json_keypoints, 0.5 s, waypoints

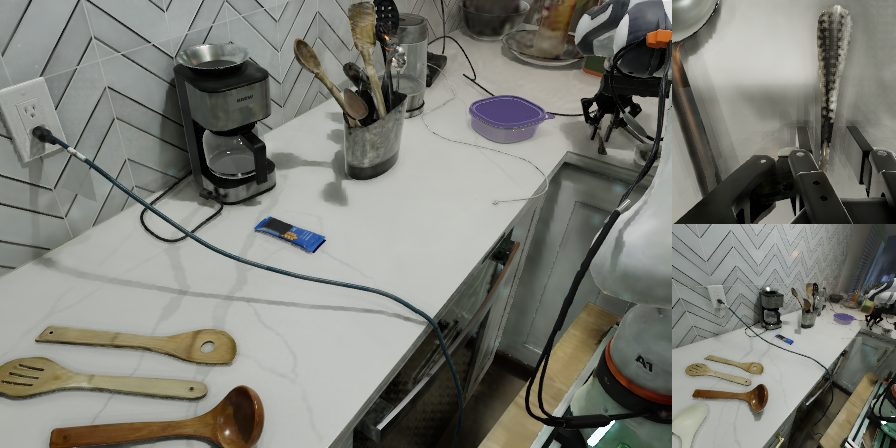R 329 -648 13, 0 0 -100, 87 50 0, 29. Camera 2 641 614, 55 -57 -61, -72 -70 1
{"arm": {"points": [329.1, -648.0, 132.5, 308.1, -659.8, 12.4, 350.5, -635.3, 12.6]}}

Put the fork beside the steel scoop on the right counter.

{"arm": {"points": [326.6, -643.2, 193.1, 305.4, -654.3, 73.0, 347.3, -630.1, 73.2]}}
